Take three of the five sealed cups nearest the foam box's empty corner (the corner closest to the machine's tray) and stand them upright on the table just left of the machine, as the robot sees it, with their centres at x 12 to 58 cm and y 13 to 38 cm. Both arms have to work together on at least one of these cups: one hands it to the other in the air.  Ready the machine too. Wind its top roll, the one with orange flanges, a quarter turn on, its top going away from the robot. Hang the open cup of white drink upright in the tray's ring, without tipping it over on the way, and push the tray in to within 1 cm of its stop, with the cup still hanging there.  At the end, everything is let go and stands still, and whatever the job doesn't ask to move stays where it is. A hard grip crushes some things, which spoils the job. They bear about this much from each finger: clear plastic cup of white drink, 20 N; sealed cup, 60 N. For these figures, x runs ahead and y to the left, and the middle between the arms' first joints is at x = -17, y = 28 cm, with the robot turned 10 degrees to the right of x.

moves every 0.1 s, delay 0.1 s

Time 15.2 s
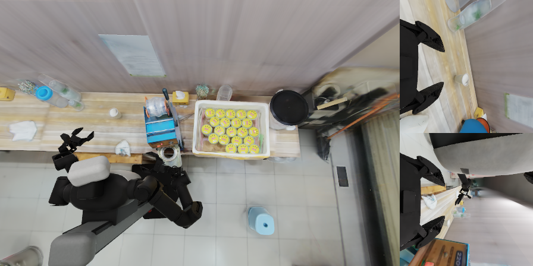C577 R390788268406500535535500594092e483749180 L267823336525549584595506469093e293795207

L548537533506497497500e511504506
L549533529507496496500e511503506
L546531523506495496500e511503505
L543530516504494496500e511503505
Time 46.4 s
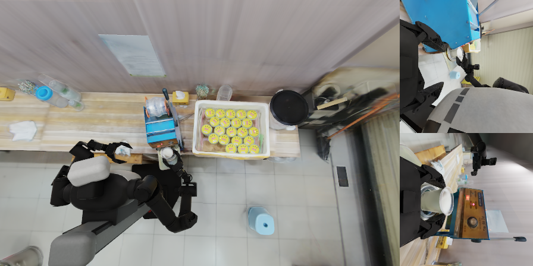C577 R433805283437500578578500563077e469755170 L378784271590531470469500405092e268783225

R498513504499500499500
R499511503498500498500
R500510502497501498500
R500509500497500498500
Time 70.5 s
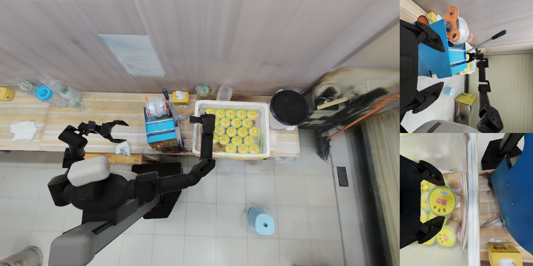C577 R513813331500600499507501600085e497739247 L384755308595531495495500400092e283778259

R500482502 L503488507
R501482503e502488500 L502488507
R501481503e502488500 L502488507
R502481502 L503488507
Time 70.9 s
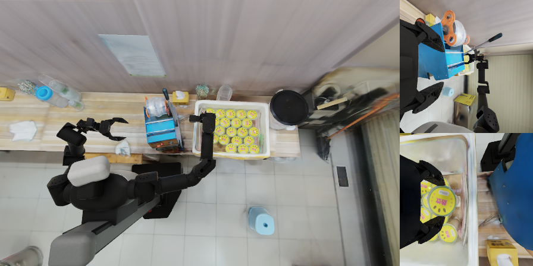C577 R512807331499600500507500600085e498736247 L384751311595531495495500400092e285776264

R500483501 L503488507
R500483502 L503488507
R501487502 L502493504
R501493502 L502497501
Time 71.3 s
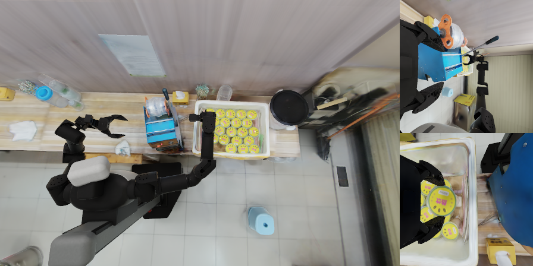C577 R513802331500600499507501600085e498734247 L385746314595531495495500400092e286773268

R500496501
R500497502
R501497501
R501497501
R500497501
hold
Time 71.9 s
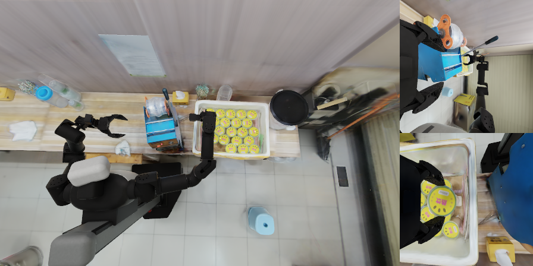C577 R513800331500600500507500600085e499734247 L385746315595531495495500400092e287772268

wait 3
R499494500500499500490e501498499
R494479500502494500490e503489494
R486458498505487501490e507478486
R477440493507481501490e509467477
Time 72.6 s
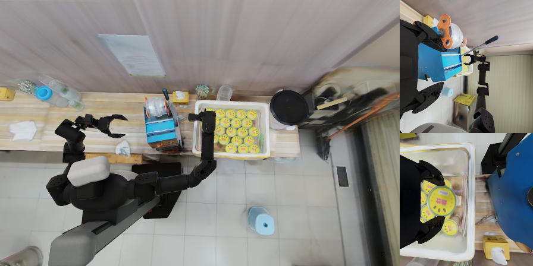C577 R510794331499600502501498600085e499730245 L386746314595531495495500400092e287772268

R469427485508476500490e508458471
R459422474507471498490e505452465
R451423461506468497490e500448460
R444431449503466495490e494446457
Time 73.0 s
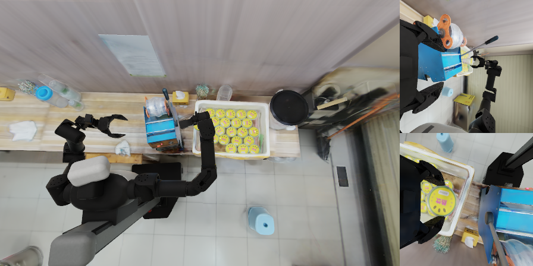C577 R496765323495599511465488593085e501714233 L386746314595531495495500400092e287772268

R441443438500467495490e488448456
R442455432498468495490e483452456
R446468430496471494490e479458458
R453479433495476495490e477464463
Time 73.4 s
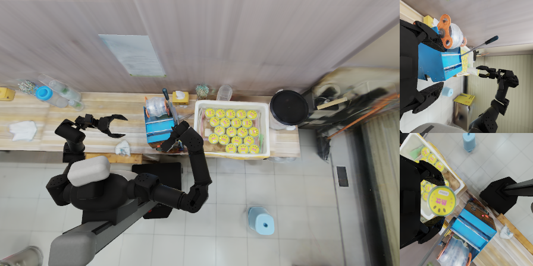C577 R471743298496600509426491566085e497694216 L386746314595531495495500400092e287772268

R462488442494481496490e478472469
R473494456495486497490e482480478
R484498473496492498490e489488488
R494499490498497499490e496495496
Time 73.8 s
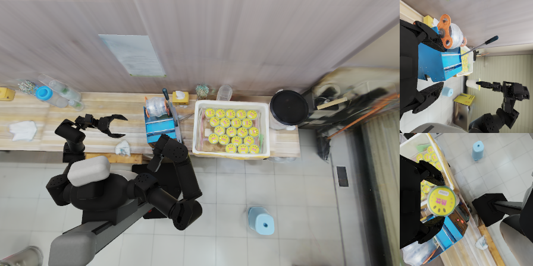C577 R458738278499600501412499547085e489683205 L386746314595531495495500400092e287772268

R499500498
hold
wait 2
L512500491
L523500481
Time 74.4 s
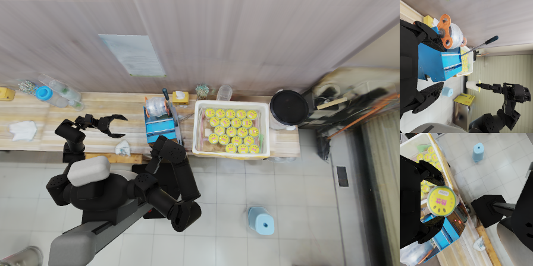C577 R456738275501600500411500545085e488682203 L386746314595531495495499400092e288773268

L530499475
L530499475
L530499475
L530499476e517502504
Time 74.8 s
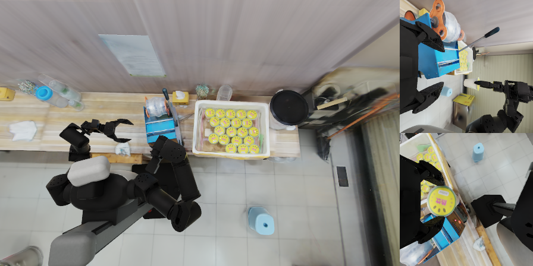C577 R456738275500600500411500545085e488682204 L397746306595531495495499400092e296775269

L530499476e517501504
L528499478
L529498476
L530499476
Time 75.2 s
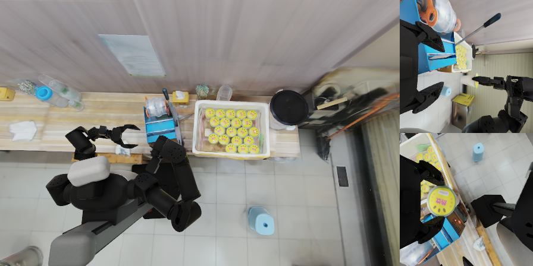C577 R456738275500600500411500545085e488682204 L409746297595531495495499400092e304776270

L530499475
L530499475e522498502
L530498475e516495505
L528498480
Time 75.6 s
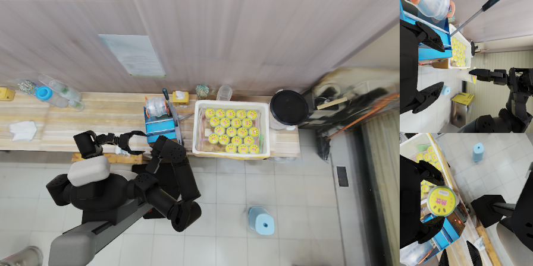C577 R456738275500600500411500545085e488682204 L421745287595531495495499400092e315777271

L529498479
L530499481
L531501483e499482516
L531502483e500480517
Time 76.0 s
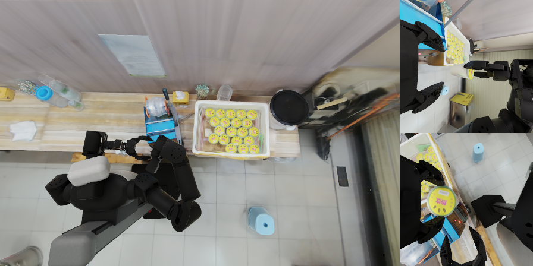C577 R456738275500600500411500545085e488682204 L433744279595530495495499400092e318773274

L532504490
L534504494
L533502496e502468521
L521503498e497472517
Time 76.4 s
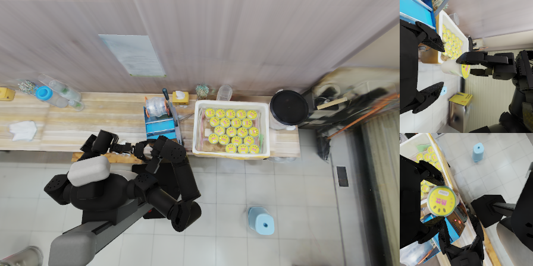C577 R456738275500600500411500545085e488682204 L446744274595530494494499400092e319765280

L516505502501499502493
L517503502501499501493
L518500499501500500494e501476511
L514501500e499476511
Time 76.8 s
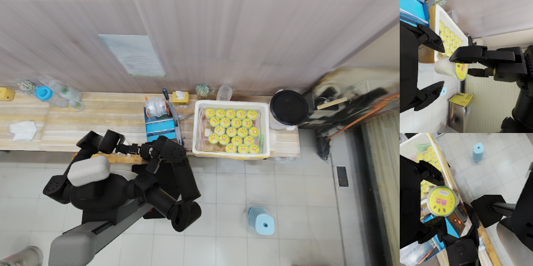C577 R456738275500600500411500545085e488682204 L453745274595531495495499400088e320757285

L510503502
L507503502
L507500501e499485506
L506500501e498483506
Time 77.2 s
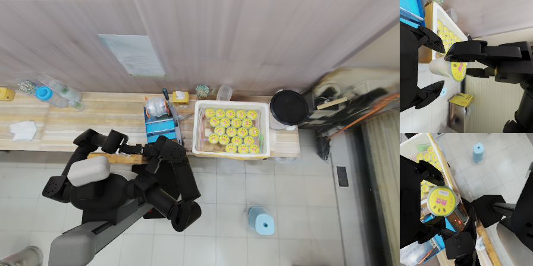C577 R456738275500600500411500545085e488682204 L458745274595531495495500400085e320750288

L505502503
L504502502
L505499501
L504499500e498485505
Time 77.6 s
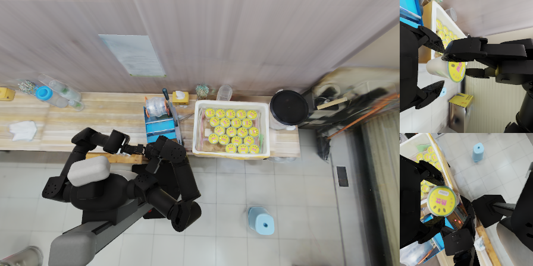C577 R456738275500600500411500545085e488682204 L460745273595531495495500400085e320745290

L502500501500499500467e496484505
L499501503500499501467
L499500503500500500472
L500500497500501500486
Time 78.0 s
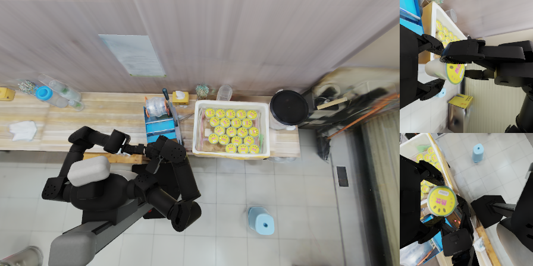C577 R457738275501600499411501545085e488682204 L461745274595531496496500400068e319740291

L500500497500501500485
L500500497500501500485
L500500497
L500500497
L500500497
L500500497
L500500497
L500500497
L500500498
L500500498
L500500497
R499500500500500501514 L500500497
R499499500500500501508 L500500498
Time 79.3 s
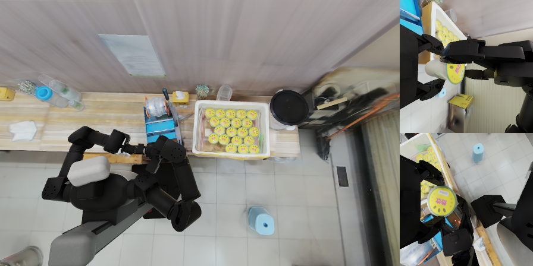C577 R456738275501600500411501545085e488681203 L461745275595531496495500400068e319740291

R499494500500500500506e486483496 L500500498
R502490501e480476495 L501498500
R503487500 L501498502
R503488500 L500498503
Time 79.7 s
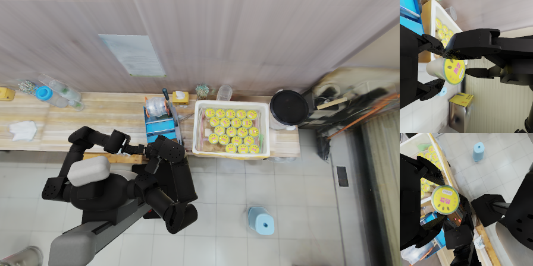C577 R455736275500600500410499544092e484677203 L461745273595532494494500400068e319740291

R503488499e482482497 L500498504
R503488499e478478497 L500498503
R505488499 L500499503
R503488500 L500499503
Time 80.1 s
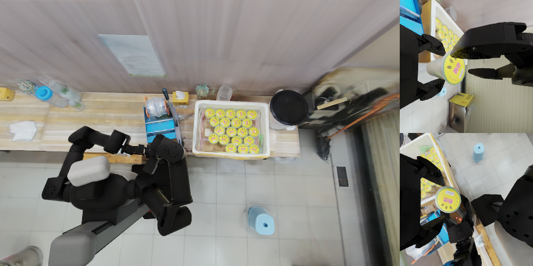C577 R455731275499600501410499544092e478671202 L461745273595532494494500400068e319740291

R503493500e488490499 L500499502
R503498499e490491499 L500499502
R505501498
R504502499
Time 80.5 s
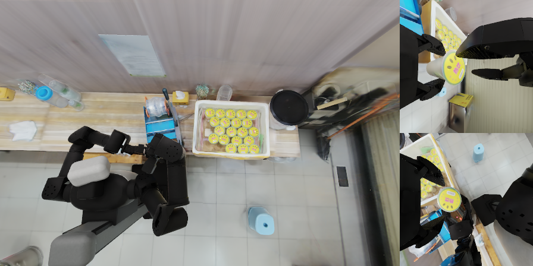C577 R455727275499600501410499544092e475667202 L461745273595531495494500400068e319740291

R504501499
R503501499
R502501499
hold
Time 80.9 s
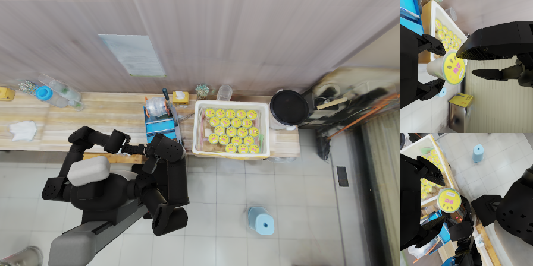C577 R456728275500600500410500545092e474667202 L461745274595531495495500400068e318740291

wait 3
L487500507500498500490
L474500514500497500490
L466501519500496500490
L478502511
L478502510499498500490e475492500
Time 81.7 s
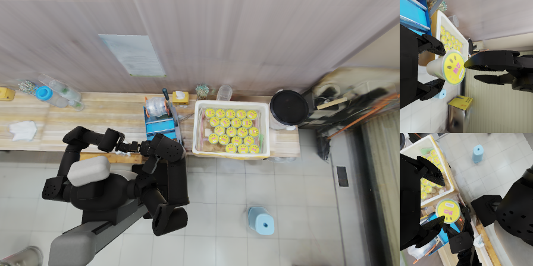C577 R456728275500600500411500545092e474667202 L453745279595531498498500400068e311741291

L473501512499498501490e468490499
L466503519501497501490
L478502511
L478501511500498500490
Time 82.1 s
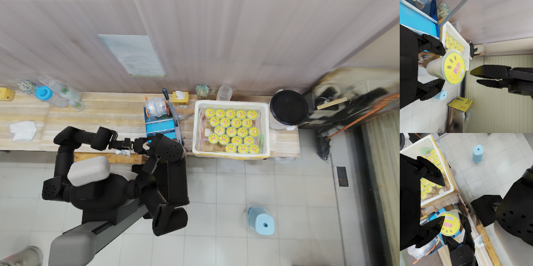C577 R456728275500600500411500545092e474667202 L442745285595531502502500400068e298739290

L473501512500497501490
L467501518500496501490
L479501511
L478502511500498500490
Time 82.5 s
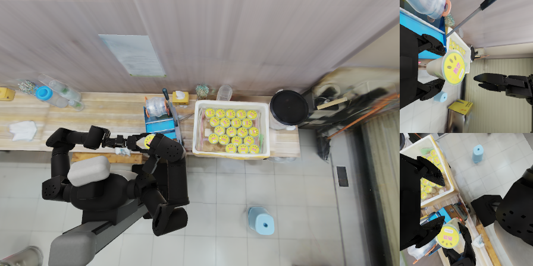C577 R456728275500600500411500545092e474667202 L431745290595532505506500400068e288739287

L472502512500498500490
L466502519500496500490
L479500512
L479501511500497500490
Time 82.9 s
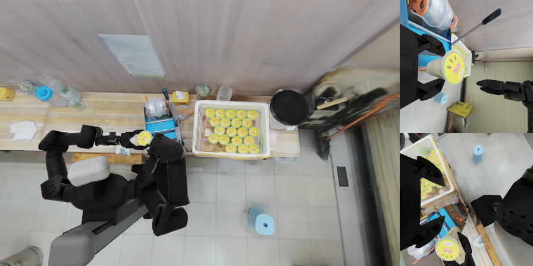C577 R456728275500600500411500545092e474667202 L421745296594532509509500400068e278739283

L473501513499498500490
L467501519500496501490
L479500513500497501490
L479502511500498500490
